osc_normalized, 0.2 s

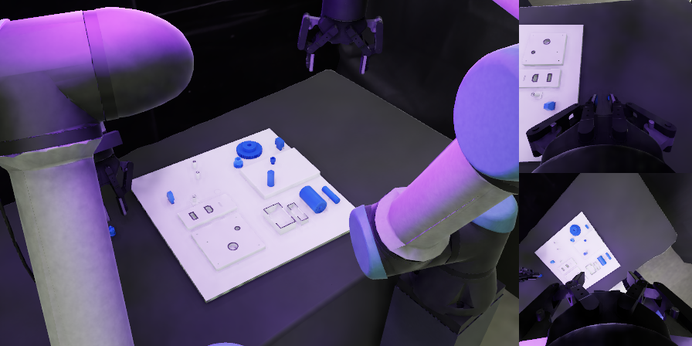R 330 -248 321, 2 1 -100, -68 -73 -2, 85. L 533 149 53, -47 6 -88, 13 99 0, 26. Camera -272 427 835, 59 -48 -65, -63 -77 0

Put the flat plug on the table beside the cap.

[0.000, 0.000, 0.000, 0.000, 0.000, 0.000, -1.00, -0.019, -0.438, 0.061, 0.000, 0.001, 0.013, 0.39]
